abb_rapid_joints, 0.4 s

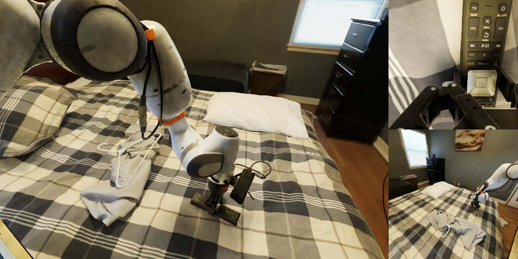R joints -12 50 -7 -108 17 158 -126, 558 -210 12, -1 0 -100, -100 -5 0, 50. Camera 98 -388 660, 72 44 -53, 54 -84 4
MoveAbsJ [-12.0,50.3,-7.4,-108.3,16.6,157.6,-125.9], vmax, fine, tool0;
g_MoveTo 49.7;

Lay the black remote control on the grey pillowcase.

MoveAbsJ [-6.0,41.4,-10.5,-114.8,16.9,155.1,-116.2], vmax, fine, tool0;
g_MoveTo 9.6;
